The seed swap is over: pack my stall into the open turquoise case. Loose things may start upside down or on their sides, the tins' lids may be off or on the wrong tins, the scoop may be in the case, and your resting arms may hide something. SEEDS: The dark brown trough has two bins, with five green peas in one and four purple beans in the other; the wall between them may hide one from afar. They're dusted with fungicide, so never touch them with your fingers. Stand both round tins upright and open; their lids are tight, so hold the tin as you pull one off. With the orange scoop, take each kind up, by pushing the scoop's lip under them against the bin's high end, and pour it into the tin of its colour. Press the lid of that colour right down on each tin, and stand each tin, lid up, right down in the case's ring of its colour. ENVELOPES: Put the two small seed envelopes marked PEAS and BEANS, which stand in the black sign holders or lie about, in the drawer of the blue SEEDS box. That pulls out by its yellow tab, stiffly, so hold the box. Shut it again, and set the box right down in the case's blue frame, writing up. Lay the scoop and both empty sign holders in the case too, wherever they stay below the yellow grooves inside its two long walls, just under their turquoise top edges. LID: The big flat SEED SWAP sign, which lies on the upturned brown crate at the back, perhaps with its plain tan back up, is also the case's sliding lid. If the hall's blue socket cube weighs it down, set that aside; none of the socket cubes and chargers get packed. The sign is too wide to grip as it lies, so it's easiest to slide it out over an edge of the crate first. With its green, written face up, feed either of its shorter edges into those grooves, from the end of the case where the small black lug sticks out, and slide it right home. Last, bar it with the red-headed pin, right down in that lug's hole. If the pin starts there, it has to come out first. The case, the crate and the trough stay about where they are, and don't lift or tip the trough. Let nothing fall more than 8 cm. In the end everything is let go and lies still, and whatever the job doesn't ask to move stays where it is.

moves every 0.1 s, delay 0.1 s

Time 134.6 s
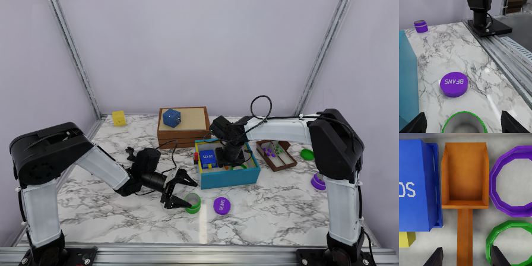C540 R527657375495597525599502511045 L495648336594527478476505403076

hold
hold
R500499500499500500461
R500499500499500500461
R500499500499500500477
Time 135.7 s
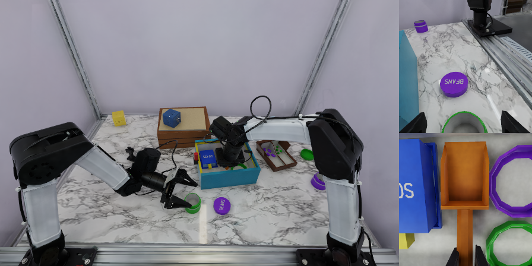C540 R527657375495597525599502511013 L495648336594527478476505403076

R503471497
R509464487
R517459476501501501490
R524457467
R528453463503502503490
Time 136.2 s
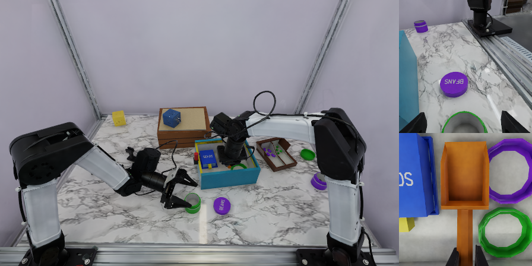C540 R531650370498598522600500510013 L495648336594527478476505403076

R524458467503502503490
R523467465
R524474462
R525476458500501500490
R526474457
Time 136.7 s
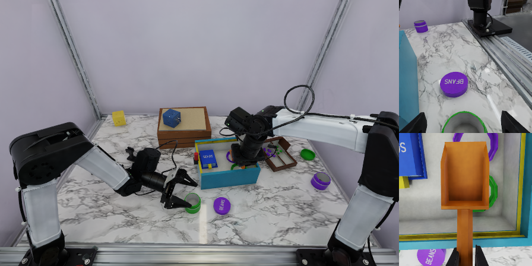C540 R541638358496597523600503507013 L495648336594527478476505403076

R526473457502501501490
R527475457502502500490
R521483466
R522486466502502500490
R523490464502502500490
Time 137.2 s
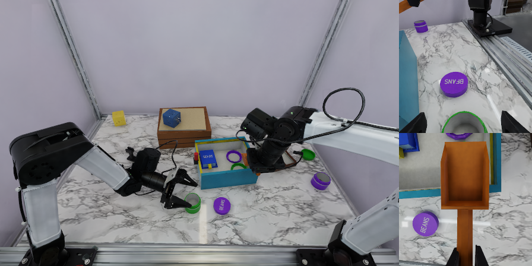C540 R547630346494597525600505505013 L495648336594527478476505403076

R526490459502502501490
R523495456504502503490
R521503456505503505490
R518510463504503504490
R510522476504503504490
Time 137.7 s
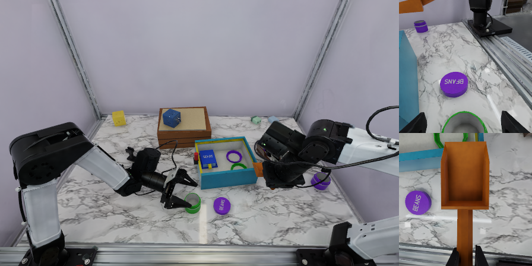C540 R555630330491596528600509505013 L495648336594527478476505403076

R502531488504503504490
R496539493504502504490
R490539500505502505490
R486532507506502506490
R485526511506502507490
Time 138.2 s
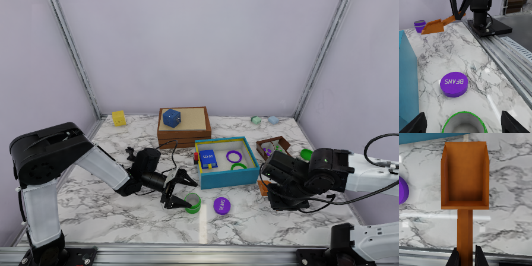C540 R558645325493596527600507501013 L495648336594527478476505403076

R486522511506501505490
R487519509505500504490
R490511508505500504490
R493509506504500503490
R495508504503500502490
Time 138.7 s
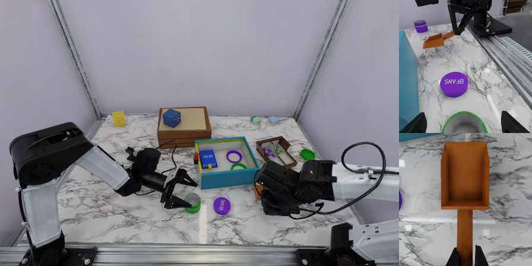C540 R555653327490595529599510500013 L495648336594527478476505403076

R498510503
R500511502
R500510502
R500509502502499500490
R499508502
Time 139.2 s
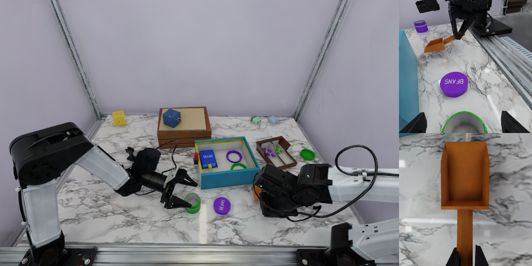C540 R555656327491595529600510500013 L495648336594527478476505403076

R499506502
R499504502
R499502502
R499501502
R500502502
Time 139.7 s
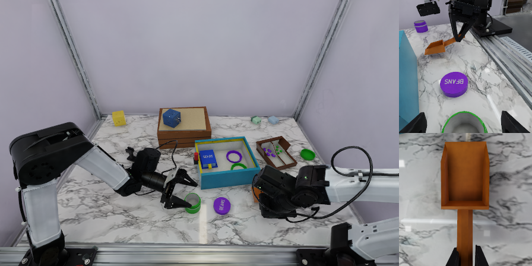C540 R555658327491595529600510500013 L495648336594527478476505403076

R500502502
hold
hold
hold
hold
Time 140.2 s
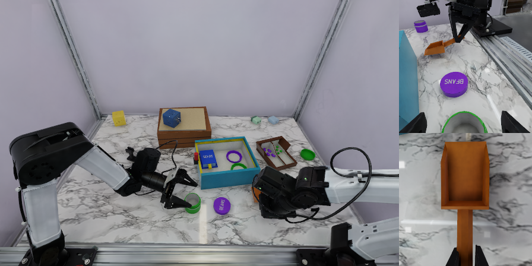C540 R555658327491595530600510500013 L495648336594527478476505403076

hold
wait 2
R499503498499499498490
R499506497498498496490
R499511498496499493490
R498515498495499491490
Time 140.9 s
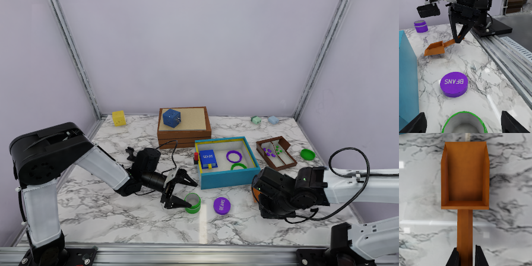C540 R555660327494596529600507500013 L495648336594527478476505403077

R497509500496499494490
R493501502
R494498501
R494498501
R494498501499500501514
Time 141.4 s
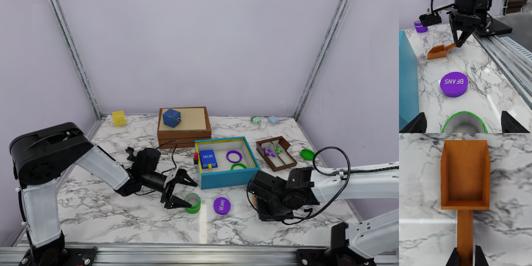C540 R556663327499596527600501501013 L495648336594527478476505403077

R494498501499500501514
R495498500499500501512
R495496500
R495496500
R497498499
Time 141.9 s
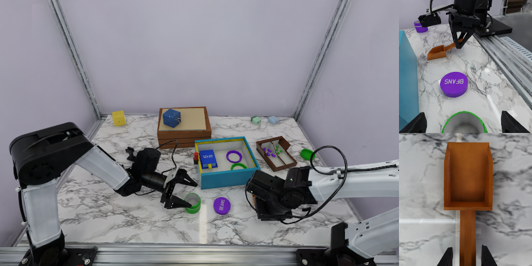C540 R555663327499596527600501501026 L495648336594527478476505403077

R501489495502499506500
R505480491506498511500
R508467489510499510518
R514463487511501504518
R517474491515505496512
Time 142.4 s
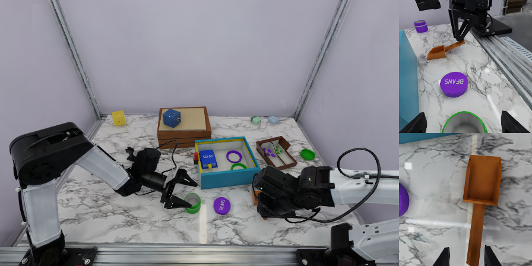C540 R552651325483592536599515507043 L495648336594527478476505403077

R516481498520510491500
R511487503525511493500
R507490505527511495500
R508500508524511495500
R510507510520510495500
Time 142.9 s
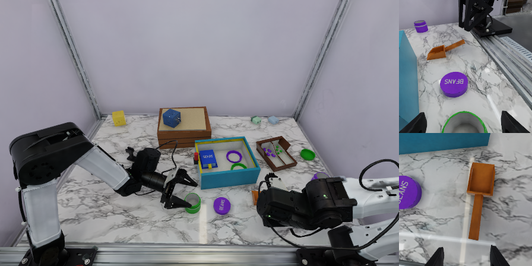C540 R552648321489584554599508508043 L495648336594527478476505403077

R512511511516509496500
R513512510513507497500
R511512508511506498500
R510511506510505498500
R509511506509504498500
